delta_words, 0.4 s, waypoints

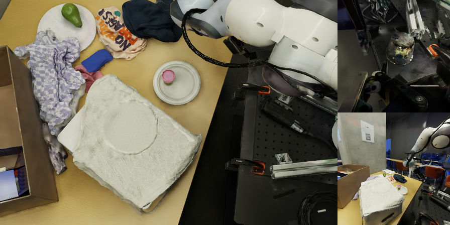R 283 1102 567, 69 56 -46, -49 -11 -87, 85. Camera 1274, 0 96 29, 100 0 0

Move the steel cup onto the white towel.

R right 24 up 9 near 1 tipaway 1 cw 2 tipright 10 open 1
